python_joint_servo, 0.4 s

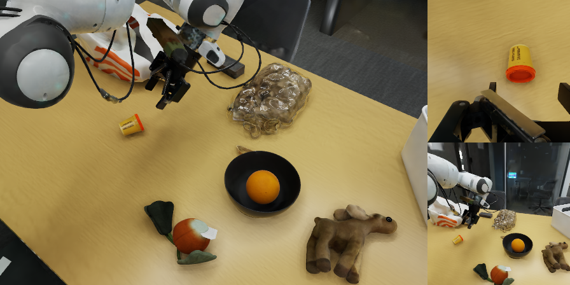R joints 12 45 -15 -66 24 73 17, 582 104 101, -58 27 -77, 36 93 5, 73. Camera 138 -466 735, 51 42 -75, 65 -76 1
arm.servo_j([0.203, 0.777, -0.259, -1.159, 0.421, 1.277, 0.295])
arm.gripper.move(0.073)

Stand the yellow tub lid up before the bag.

arm.servo_j([0.181, 0.852, -0.254, -1.035, 0.452, 1.195, 0.392])
